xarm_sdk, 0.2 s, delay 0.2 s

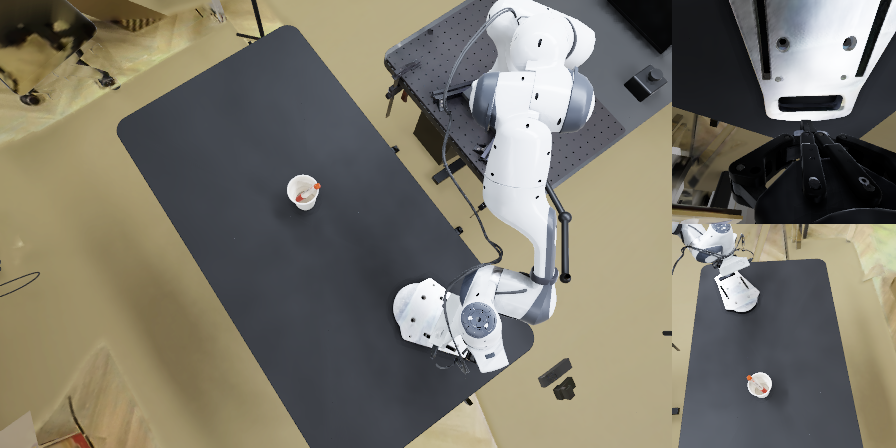R 495 541 66, -16 30 -94, -89 -45 1, 1. Camera 802 303 1284, -14 -20 -97, -82 57 0
arm.set_servo_cartesian([495.1, 541.2, 66.2, 179.5, 20.2, -63.6])
arm.set_gripper_position(6)

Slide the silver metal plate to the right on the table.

arm.set_servo_cartesian([507.1, 547.8, 66.8, 179.9, 19.9, -62.3])
arm.set_gripper_position(1)
